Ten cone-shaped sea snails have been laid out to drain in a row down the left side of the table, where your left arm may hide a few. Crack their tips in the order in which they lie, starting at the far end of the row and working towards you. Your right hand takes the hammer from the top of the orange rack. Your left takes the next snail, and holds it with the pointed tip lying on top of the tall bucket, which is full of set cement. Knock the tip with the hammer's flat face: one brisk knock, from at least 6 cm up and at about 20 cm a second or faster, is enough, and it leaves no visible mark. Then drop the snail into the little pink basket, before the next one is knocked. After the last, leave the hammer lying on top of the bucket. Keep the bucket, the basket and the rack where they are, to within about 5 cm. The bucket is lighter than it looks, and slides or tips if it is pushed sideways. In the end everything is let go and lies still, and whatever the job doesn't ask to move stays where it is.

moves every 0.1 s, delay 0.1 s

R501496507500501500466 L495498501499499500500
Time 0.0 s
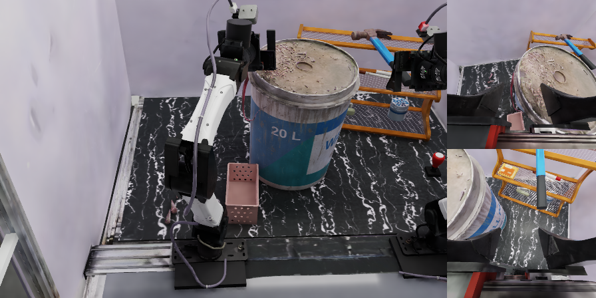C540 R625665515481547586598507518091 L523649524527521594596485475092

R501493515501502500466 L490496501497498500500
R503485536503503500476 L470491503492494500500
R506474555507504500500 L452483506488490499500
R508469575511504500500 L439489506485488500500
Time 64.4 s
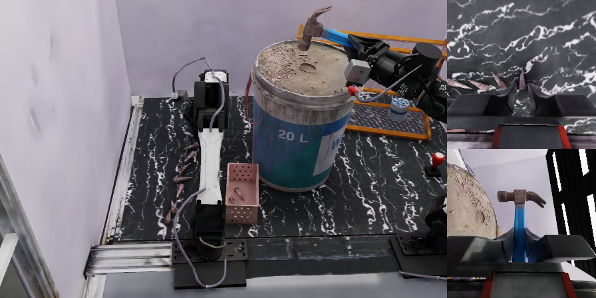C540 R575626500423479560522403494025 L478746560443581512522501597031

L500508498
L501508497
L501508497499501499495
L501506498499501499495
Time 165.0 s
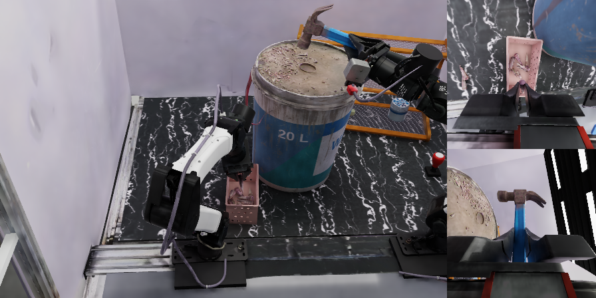C540 R575625499425477562524403494025 L514720480512586550599484504014

R498505501 L502494507505502501490
R498505501 L500494505504501501490
R498505501 L500495503503501502490
R498505501 L499496502502501502490
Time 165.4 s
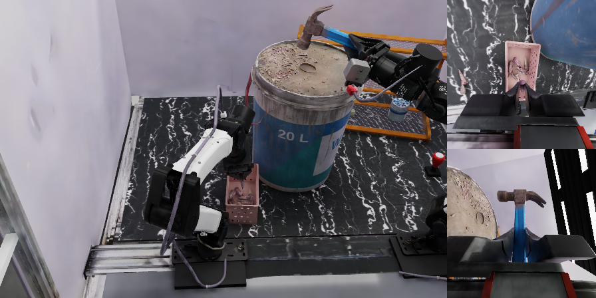C540 R575625499425477562524403494025 L515720482513584553599483502014

R499504501 L499496501
R499503500 L499496501
R499503500 L500496501
R499503500 L500496501
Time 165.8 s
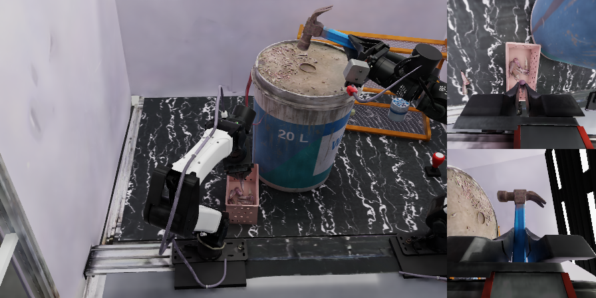C540 R575625499424478562524403494025 L515720482512584554599485502014

R499502500 L501497501
R499502500 L501497501
L501497501
L501497500
L500498500
hold
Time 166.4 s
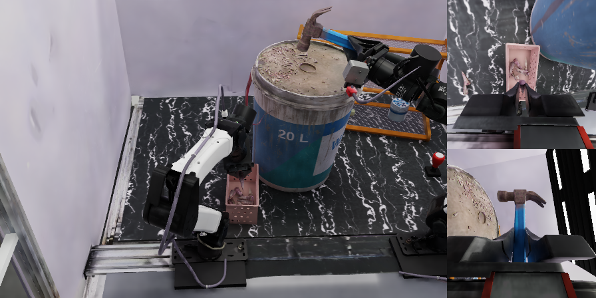C540 R574626499424479562523403495025 L515719483512583554599485501014

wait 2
L500511498
L500522498
L500532498
L500541498
L501531500500500500518
